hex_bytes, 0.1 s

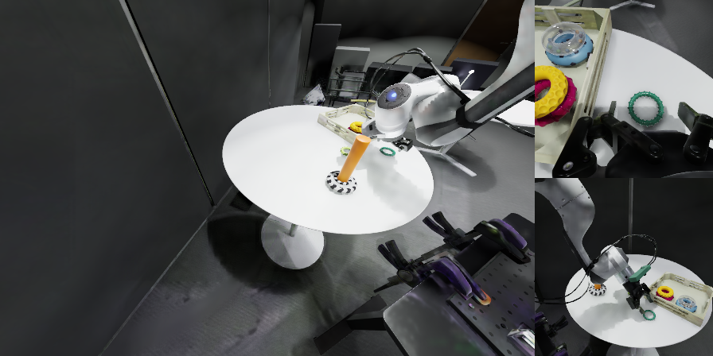R 533 393 578, 59 70 40, 56 0 -83, 87. Camera 437, 1 72 69, 100 -1 0

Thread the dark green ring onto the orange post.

80881482C800800800001
